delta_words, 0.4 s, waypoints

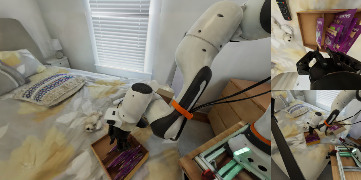R -85 499 244, -34 94 -9, 67 17 -72, 40. Camera 624, 2 56 83, 100 -4 0

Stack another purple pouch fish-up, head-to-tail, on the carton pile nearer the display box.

R left 18 down 48 away 3 tipaway 0 open 1
